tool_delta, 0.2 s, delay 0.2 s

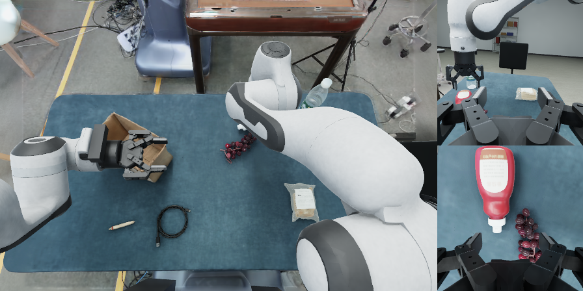R 124 743 420, -3 100 0, 34 1 -94, 78. L -150 590 222, 99 12 5, 6 -6 -100, 70. Camera 883, 0 92 39, 100 0 0

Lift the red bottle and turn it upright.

R536465510499503497499 L494465520497514508501
